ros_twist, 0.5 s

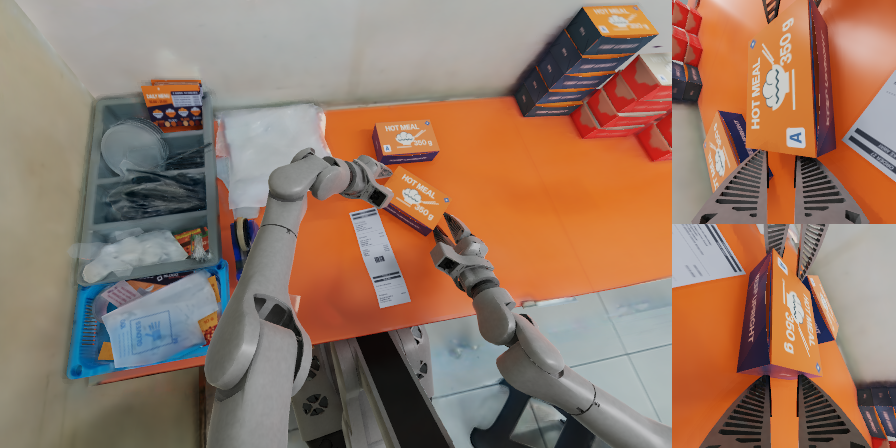R 319 -247 33, 82 -20 -53, 38 -50 78, 35. L 472 -128 44, 24 -66 -71, -44 58 -69, 36. Base. Camera 103 181 774, 35 -18 -92, -27 -96 9

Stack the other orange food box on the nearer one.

right_twist: {linear: {x: 0.000, y: 0.001, z: 0.009}, angular: {x: 0.00, y: 0.00, z: 0.00}}
right_gripper: {position: 0.036}
left_twist: {linear: {x: 0.002, y: 0.001, z: 0.008}, angular: {x: 0.00, y: 0.00, z: 0.00}}
left_gripper: {position: 0.036}
cmd_vel: {linear: {x: 0.000, y: 0.000}, angular: {z: 0.000}}
